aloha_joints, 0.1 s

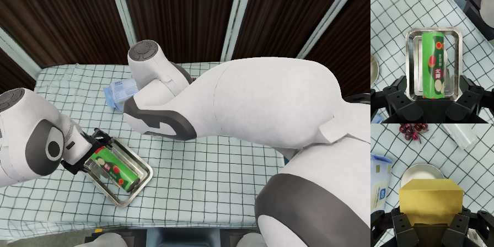R joints 10 16 26 -122 -12 138 54, 473 81 150, 4 0 -100, -82 -57 -3, 60. L joints -2 -32 12 -167 -4 129 96, 292 267 175, -9 -18 -98, -77 64 -5, 85. Camera 116 -16 845, 41 1 -91, 0 -100 -1
[-0.030, -0.558, 0.215, -2.916, -0.071, 2.252, 1.683, 1.00, 0.167, 0.282, 0.450, -2.132, -0.210, 2.401, 0.941, 0.71]

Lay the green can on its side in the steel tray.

[-0.025, -0.522, 0.199, -2.895, -0.032, 2.254, 1.639, 1.00, 0.220, 0.491, 0.401, -2.003, -0.289, 2.436, 0.997, 0.24]
